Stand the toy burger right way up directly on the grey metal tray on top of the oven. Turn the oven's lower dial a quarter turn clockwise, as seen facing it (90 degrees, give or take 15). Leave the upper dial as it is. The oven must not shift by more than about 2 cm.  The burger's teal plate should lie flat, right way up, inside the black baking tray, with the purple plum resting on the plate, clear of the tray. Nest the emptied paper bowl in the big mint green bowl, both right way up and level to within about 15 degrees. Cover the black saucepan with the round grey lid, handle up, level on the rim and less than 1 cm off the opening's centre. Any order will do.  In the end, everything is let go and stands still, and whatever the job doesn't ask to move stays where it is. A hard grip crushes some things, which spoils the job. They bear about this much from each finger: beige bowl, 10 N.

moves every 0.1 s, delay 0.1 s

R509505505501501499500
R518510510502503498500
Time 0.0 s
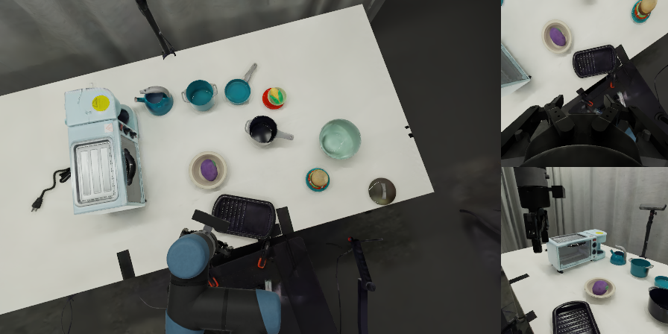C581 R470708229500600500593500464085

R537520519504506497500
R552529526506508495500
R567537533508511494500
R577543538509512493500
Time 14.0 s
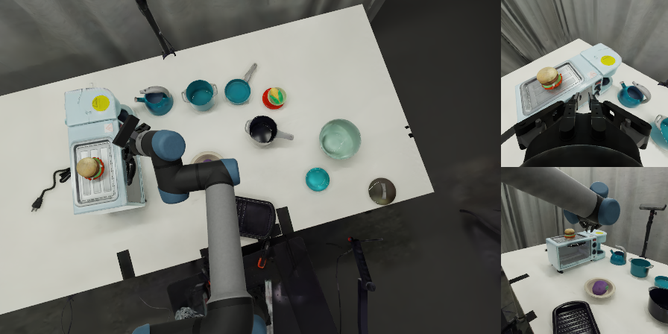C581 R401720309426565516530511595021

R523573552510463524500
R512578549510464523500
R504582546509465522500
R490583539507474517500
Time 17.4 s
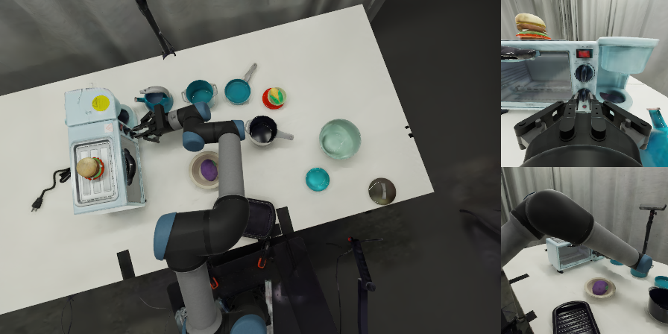C581 R386761326405524480479500598020

hold
R500500500491502498500
R500501500482504496500
R500500500467508493500
R500500500456511491500
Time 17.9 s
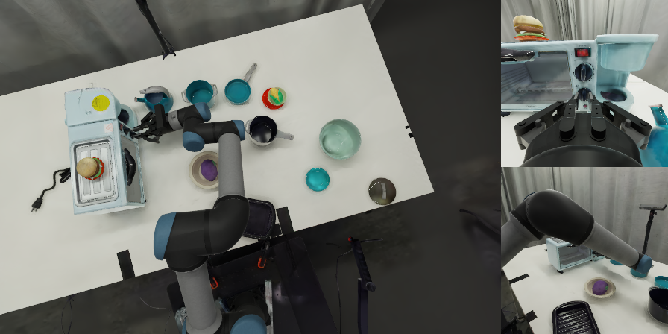C581 R386761326405524479481510598020

R500499501443515488500
R500499501433517485500
R500499501425519483500
R500499501419520482500
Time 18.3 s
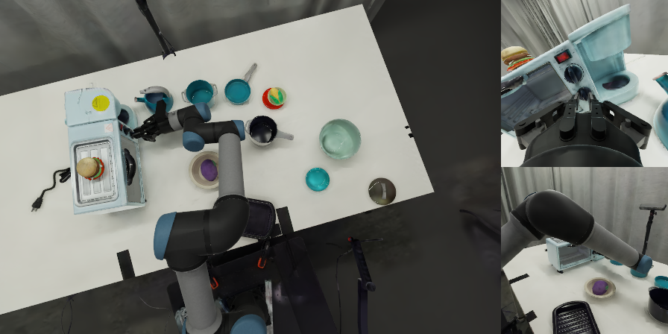C581 R386761326405524479499563577020

R500499501418521482500
R500499501417521482500
R500499501422520483500
R500499501426519483500
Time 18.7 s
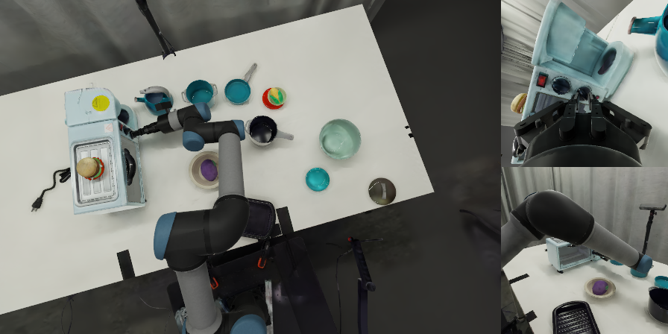C581 R386761326405524479518594528020

R500499501436516486500
R500499501446514488500
R500499501463510491500
R500499501476506494500
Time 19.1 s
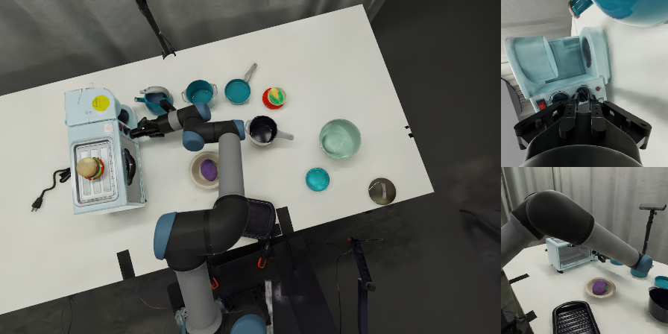C581 R386761326405524479529592474020

R500499501487503497500
R501499500494501498500
hold
hold
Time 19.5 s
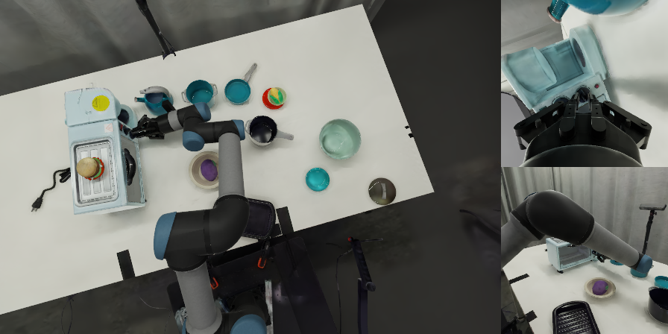C581 R386761326405524479531588463020

hold
hold
hold
hold
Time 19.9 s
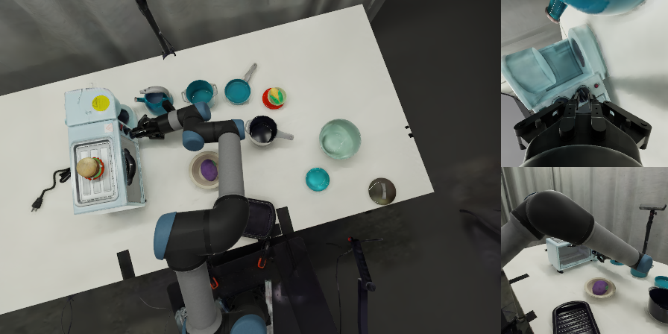C581 R386761326406525479531587463020

hold
R500498501501501501513
R500499501500501501513
R510496503500501501513
R520493504500500500513
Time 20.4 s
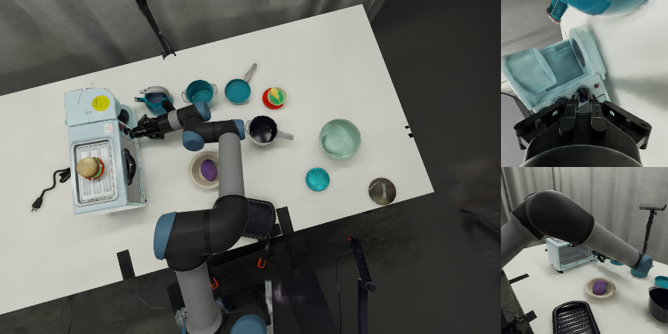C581 R386761326405525479531588463029

R536485500501501496500
R548478496502502491500
R564468488504505484500
R576462480505506478500
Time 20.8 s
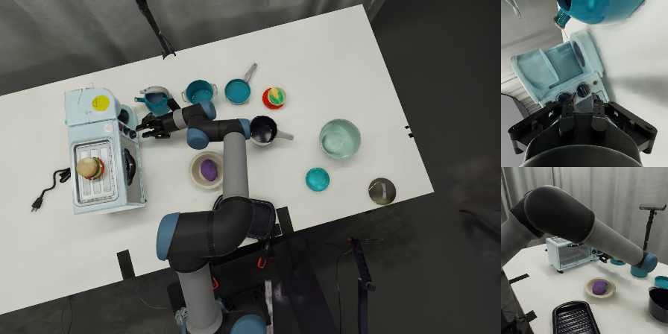C581 R395758326406529481534587464033

R586458475506508473500
R592457472506509471500
R597461470506510469500
R601466469506510468500
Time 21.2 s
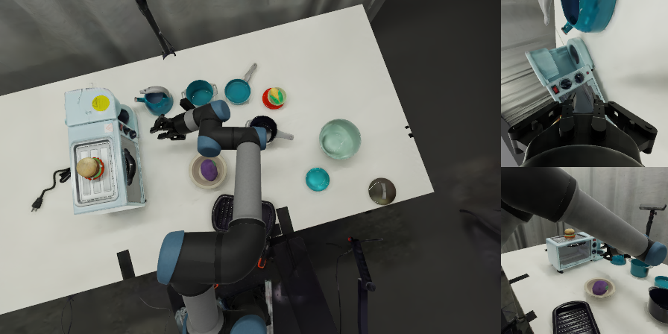C581 R415748321414549488550579466033

R604476468507510468500
R607484468507510467500
R608494469507510468500
R609502469506510468500
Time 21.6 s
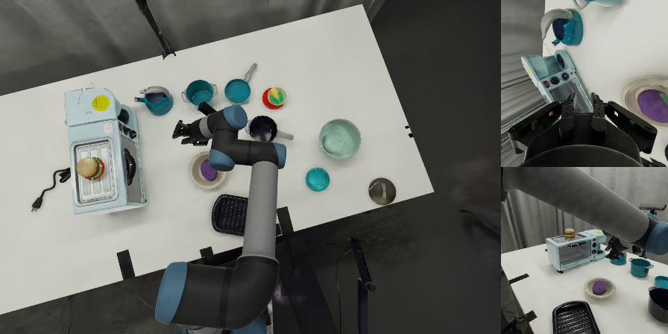C581 R440742314430571498567565465033

R610509470506510468500
R610513470506510468500
R610516470506509468500
R610517470506509469500
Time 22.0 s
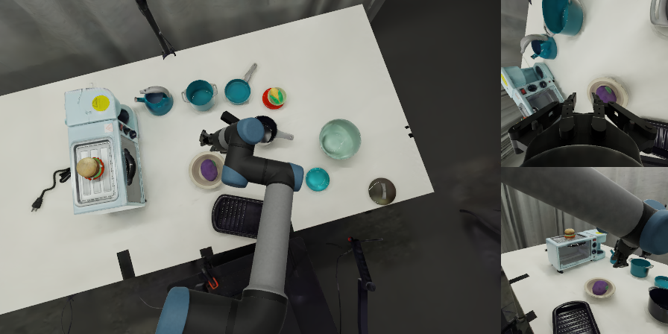C581 R467744307451587507579548462033

R609518470506509469500
R609518470506509469500
R609517470507509469500
R609517470507509469500
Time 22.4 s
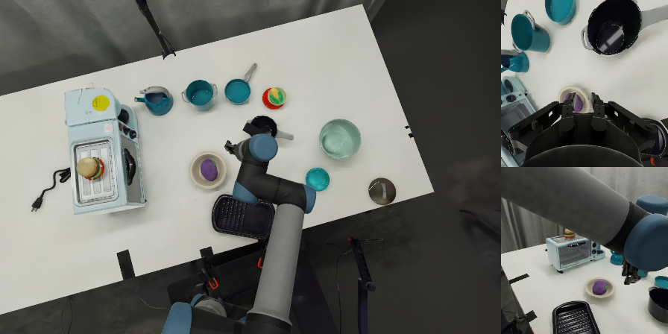C581 R493749300476596515586528458033

R610517470507509469500
R609518470506509468500
R608523472506510468500
R607527474506510468500
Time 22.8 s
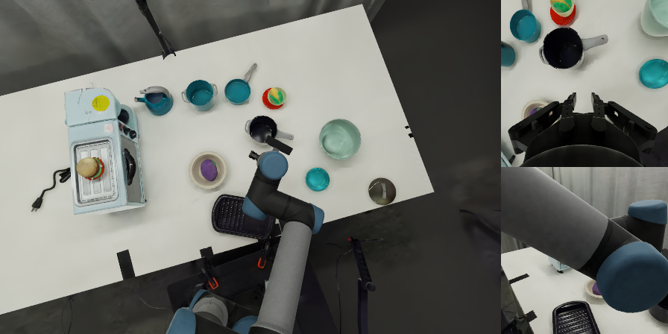C581 R519753294503598522588508453033

R603537477505508476500
R600546480503505484500
R590553485501503491500
R581557489500501496500
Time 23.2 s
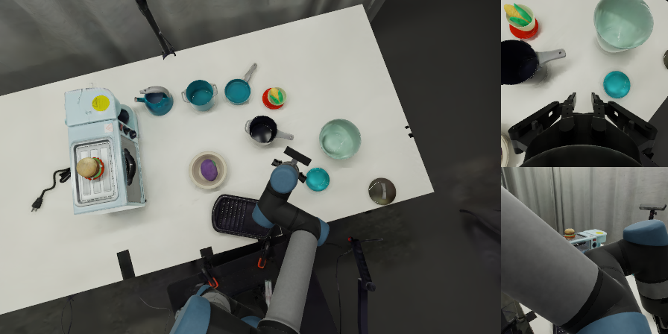C581 R544762289523594526585493447033

R564551492
R549544494
R532532496
R519520497
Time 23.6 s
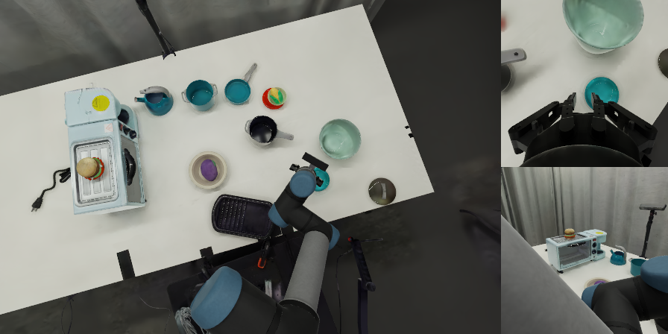C581 R559773287525594525585492447033

R510512499
R505507499
R502504500
R501503500
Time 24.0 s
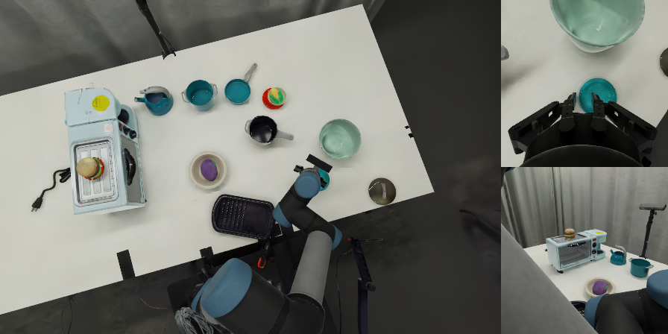C581 R562776287525594525585492447033

hold
hold
hold
hold
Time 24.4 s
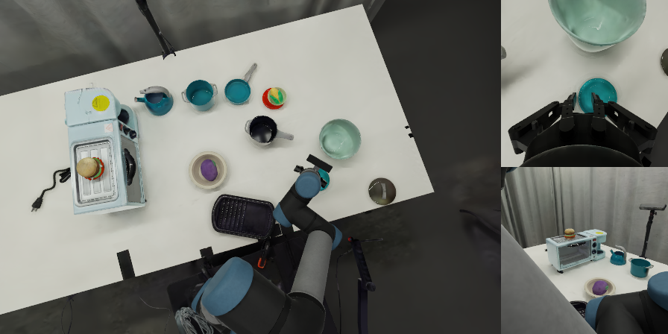C581 R562776287524594525585492447033

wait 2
R499500500
R499501500
R499502500
R499503500
R499504500
R499504500
R499505500
R499505500
R498505500
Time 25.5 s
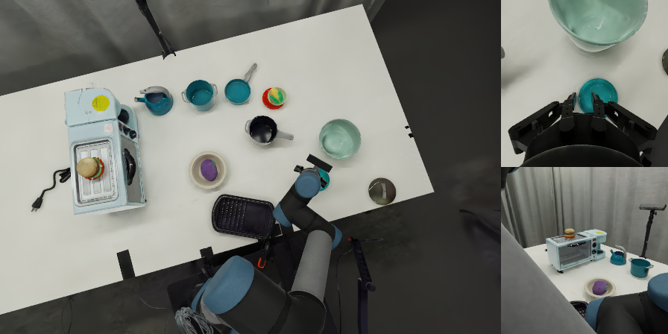C581 R562777287525594525585492447033

R498505499
R498504499
R499505499
R499505499
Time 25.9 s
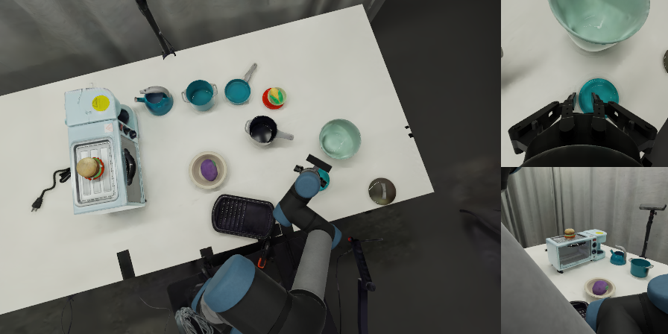C581 R562778287525594525585492447033

R499506499
R499506499
R498506499
R498506498
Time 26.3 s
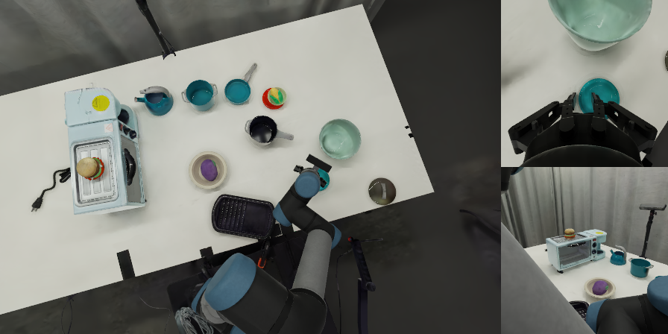C581 R562779288525594525585492447033

R498506498
R498506498
R499506499
R499506499
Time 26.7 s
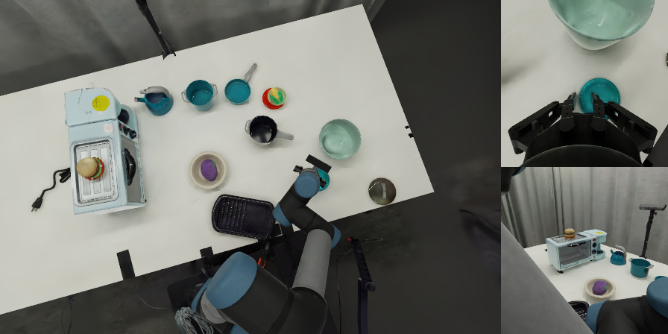C581 R562780288525594525585492447033

R499506499
R499506499
R499505499
R498505498
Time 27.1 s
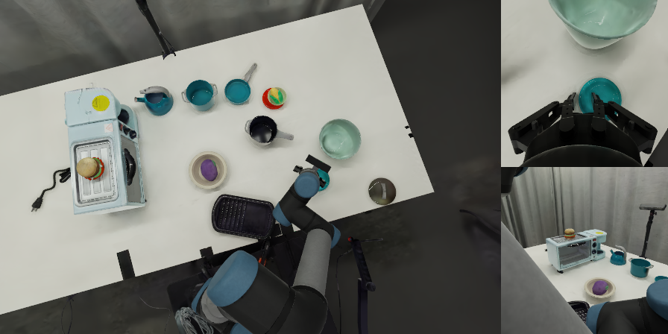C581 R562781288525594525585492447033

R498505498
R498504498
R500500500
hold
